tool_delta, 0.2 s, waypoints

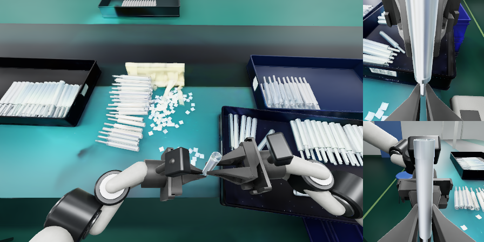R 65 307 76, -100 1 -6, -6 1 100, 15. L 49 367 75, 94 34 5, 5 0 -100, 6. Camera 488, 1 85 52, 100 -1 0

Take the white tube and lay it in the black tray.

R500500500500500500485 L500500500500500500512
